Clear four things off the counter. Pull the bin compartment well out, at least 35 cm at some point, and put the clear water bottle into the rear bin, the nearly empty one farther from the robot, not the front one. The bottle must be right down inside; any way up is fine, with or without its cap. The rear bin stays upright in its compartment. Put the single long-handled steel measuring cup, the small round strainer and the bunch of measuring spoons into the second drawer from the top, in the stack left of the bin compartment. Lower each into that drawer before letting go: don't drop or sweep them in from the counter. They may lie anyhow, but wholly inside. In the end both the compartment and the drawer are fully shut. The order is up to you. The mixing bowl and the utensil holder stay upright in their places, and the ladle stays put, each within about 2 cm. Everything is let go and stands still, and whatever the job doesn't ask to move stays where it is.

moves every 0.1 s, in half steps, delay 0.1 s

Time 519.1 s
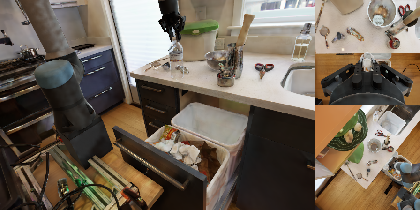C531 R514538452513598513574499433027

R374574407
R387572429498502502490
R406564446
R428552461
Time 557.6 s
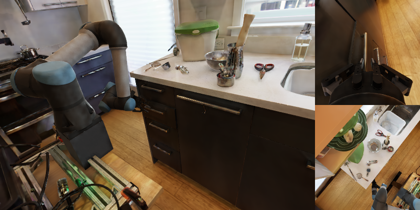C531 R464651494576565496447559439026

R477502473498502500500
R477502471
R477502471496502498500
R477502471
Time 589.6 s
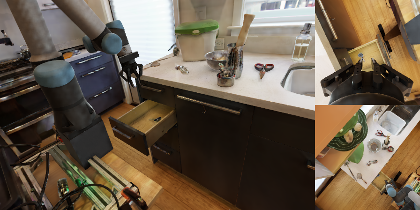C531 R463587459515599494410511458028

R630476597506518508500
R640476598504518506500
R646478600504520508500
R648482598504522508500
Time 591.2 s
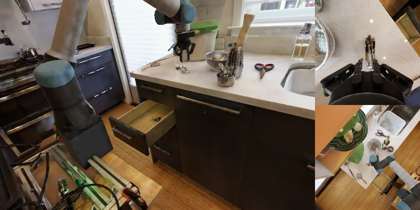C531 R532578504500600500400500492028

hold
hold
hold
R502516500
R502546500500498500500
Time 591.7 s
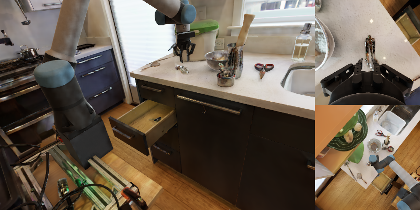C531 R532579504500600500400500492028

R500560498
R498542498
R498514498
hold
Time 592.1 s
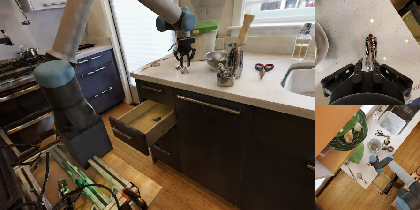C531 R532586504500600500400500491028

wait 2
R498508498
R498514498
R498516498
R500512500
R500510500
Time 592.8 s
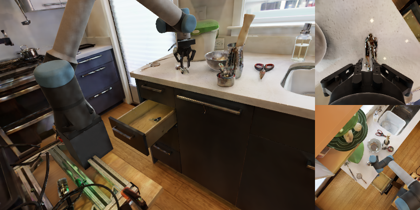C531 R532588504500600500400500491028

R498508500
R498506500
R498506498
R500504500
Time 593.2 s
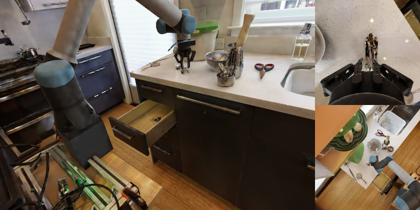C531 R532589504500600500400500491028

hold
R498502500500498500472
R498502500500498500472
R498502500500500500473
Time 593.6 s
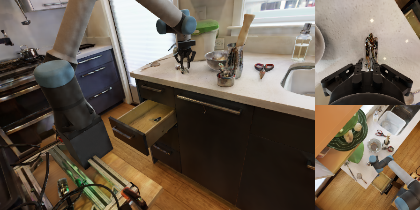C531 R532589504500600500400500491019

R500500500500500500488
R498496500500500500491
R498492500500498500491
R498480500500500500491
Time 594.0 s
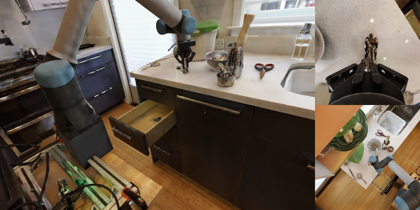C531 R532589504500600500400500491010

R500470500
R502460502
R502458502
R502458502
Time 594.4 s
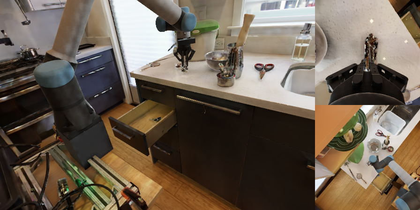C531 R532586504499600499400499491010

R502462502
R504474504
R504482504
R502488502
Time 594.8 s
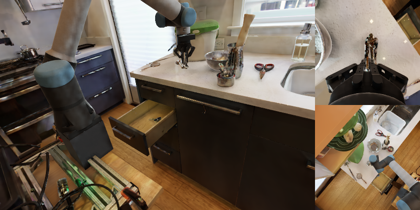C531 R532581504499600499400499491010

R502490502
R502492502
R502492502
R500494502
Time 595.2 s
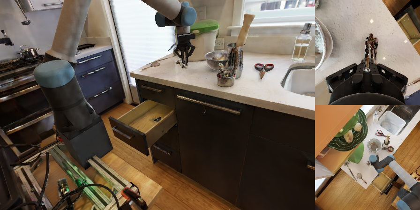C531 R532581504500600500400500491010

R500496500
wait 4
R494500496
R477498487500496500491
R451496470500492500491
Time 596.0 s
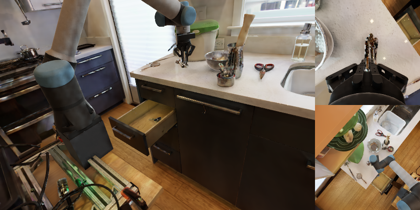C531 R532580504500600500400500491010

R424494453500488500491
R399494438500484500491
R379496425500482500491
R360500416500478500491
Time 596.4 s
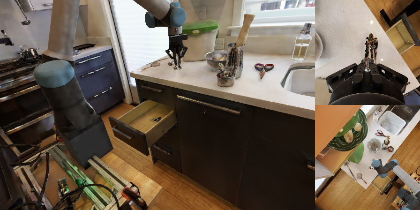C531 R517579495500600500401500483010

R348506406500478500491
R340514402500478500491
R338520399500478500491
R340524402500478500491
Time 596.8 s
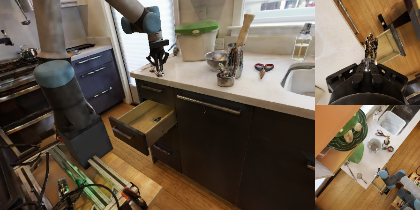C531 R490580478500600500405500470010

R350528406500478500491
R364530415500482500491
R385528429498486500491
R412522446498490500491
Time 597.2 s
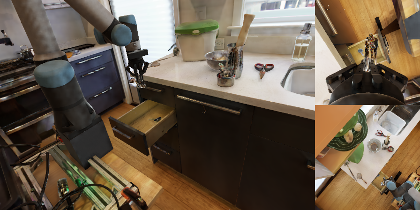C531 R463585461500600500409500458010

R447516466500492500491
R475508485
R494504496
hold
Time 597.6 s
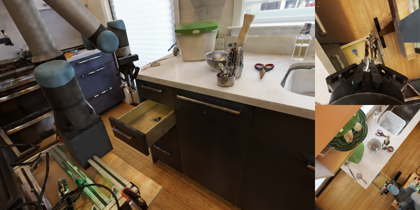C531 R454587456501600500411501454010

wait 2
R500506502
R508514510500498502491
R517528519500494500491
R527544531500490500491
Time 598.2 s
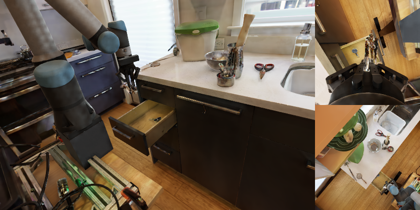C531 R455589457500600500412500453010

R532562541500488498491
R534578547500486500491
R530594551502482498491
R524610551502480498491
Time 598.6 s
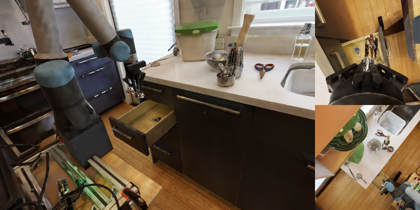C531 R460600464501600500415501447010

R516624547502480498491
R506632542502480498491
R495638534502480498491
R485638527502480498491
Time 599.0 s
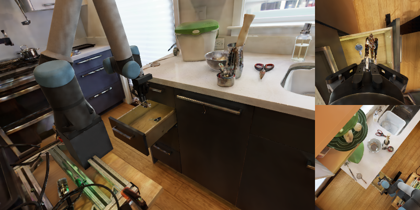C531 R463622472503600502423503437010

R477636517500482500491
R468626509500484500491
R464612503500486500491
R466592497502488500491
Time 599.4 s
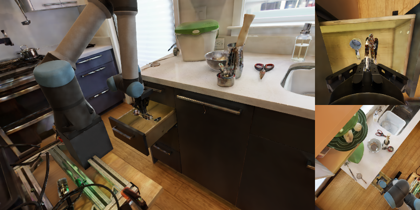C531 R459646475503600503430504429010

R472570495502490500491
R480544497500494500491
R490522500
R496506500
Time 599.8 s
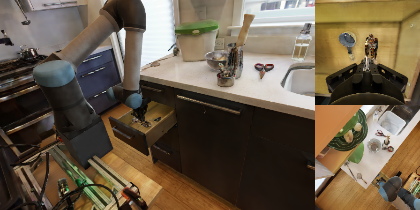C531 R455657474503600504434505425010

hold
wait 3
R504512506
R508522512502500498491
R513528515
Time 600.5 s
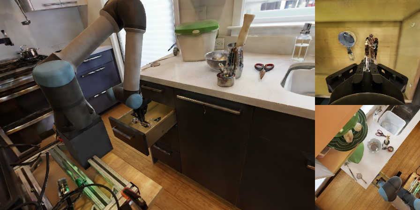C531 R455658475503600504434505425010

R511526514
R511524514
R508520512
R506516510
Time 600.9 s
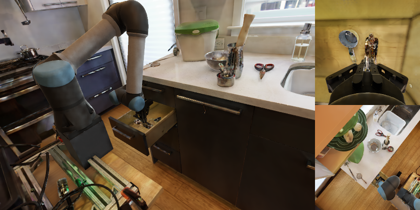C531 R457663477504600505434506425010

R504512506
R502510504
R500508502502500500519
R500504500502500500519
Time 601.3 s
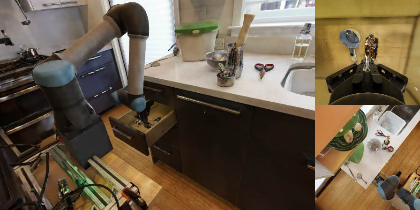C531 R458665478504600505434506425010

R498502498500500500519
R500502498498500500509
R500496498
R500492500
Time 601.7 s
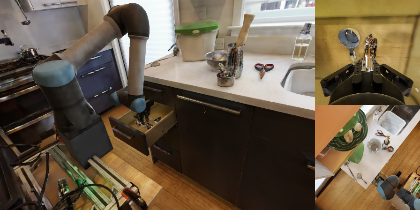C531 R458665478504600505434506425028

R500480500
R500472500
R500464500
R500476500
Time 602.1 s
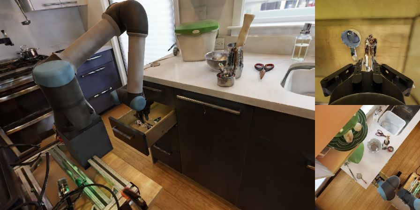C531 R458662478504600505434506425028

R498478496500500500506
R492478492500500500506
R490470488500500500506
R490468488
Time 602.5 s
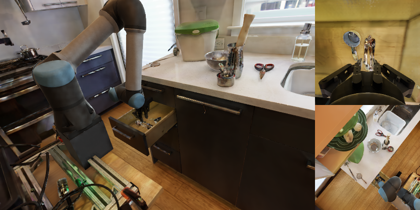C531 R457658477504600505434506425034

R492472488
R496482494
R500492498
R504496500
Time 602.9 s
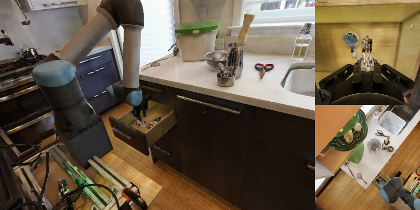C531 R455654476504600505434506425034

R502498500
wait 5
R500492504500498500500
R498474510500490500500
R495448520498480500500
R485420529496470500500
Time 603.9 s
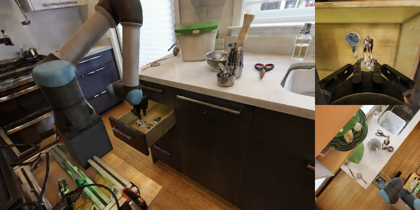C531 R456651477504600505437506423034

R477396535494462500500
R465378531494456498500
R453366526492450498500
R441360516492448498500
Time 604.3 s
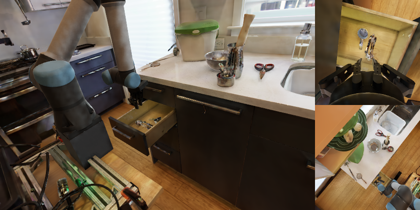C531 R451632482504600502457504410034

R432358507492448500500
R428366493492450500500
R427376481492452500500
R431394473494456500500
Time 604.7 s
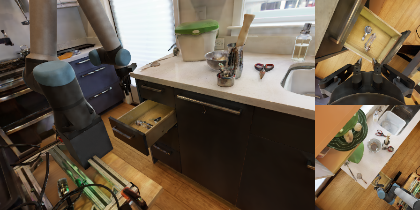C531 R439607483503600498488499401034

R439414472496462500500
R451438474496472500500
R467462483496482500500
R486484491498492500500
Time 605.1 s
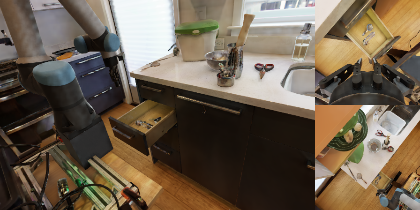C531 R429592478504600496509496401034

R496498498
hold
hold
hold
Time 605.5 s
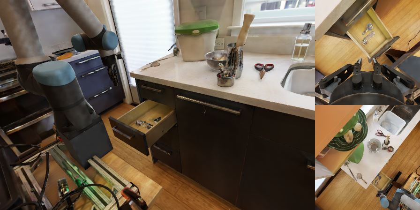C531 R428590478504600496512496401034

R504498510500496500500
R521492535500488500500
R547484570500478502500
R570478603500468504500
R589472626500458504500
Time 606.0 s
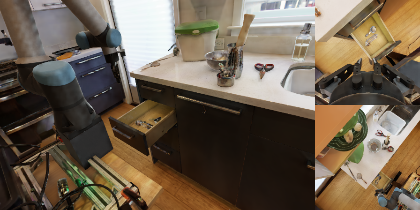C531 R433589486504600497521496402034

R602470638500452504500
R608470642502450504500
R608472636502452506500
R599476622502456504500
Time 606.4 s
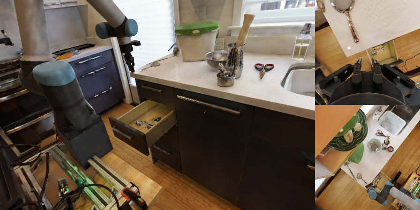C531 R451583510502600498549498413034

R588480602502460504500
R569486577502470502500
R546492548500480502500
R521500521500492500500
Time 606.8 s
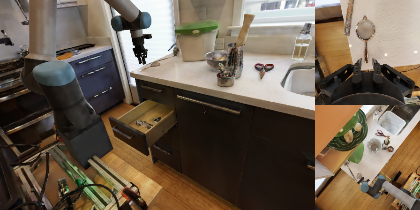C531 R465579528500600500568500426034

R506502506
R502504500
hold
hold
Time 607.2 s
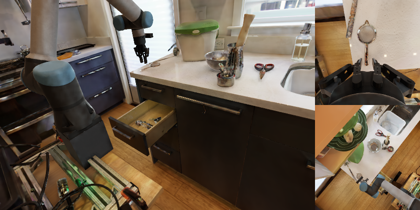C531 R467579530500600500569500428034

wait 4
R500514502
R500540506
R498550506
R496536504
R496512500
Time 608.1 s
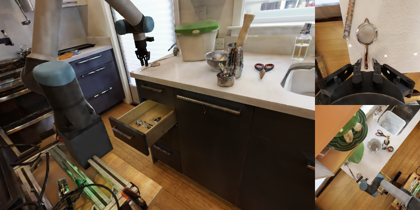C531 R467585530500600500569500428034

R496502500
R496502500
R496502500
R496500500
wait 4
R498506500
R500514500
R500516500
R500512500
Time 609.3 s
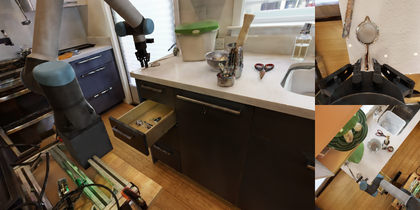C531 R467587530500600500569500428034

R500508498
R500508500
R500508500
R500506500
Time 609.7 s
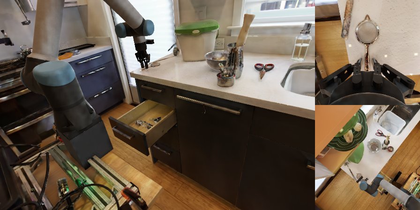C531 R467589530500600500569500428034

hold
hold
R502502500500500500466
R502502500500500500466
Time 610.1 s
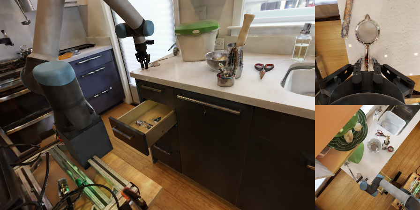C531 R467589530500600500569500428034

R500502500500500500467
R500502500500500500482
R500498500500500500486
R500492500500500502486
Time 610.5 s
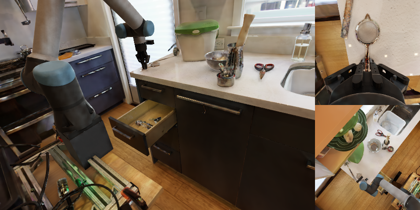C531 R467589530500600500569500428014

R500482500500500502486
R502470500
R504462500
R504458502
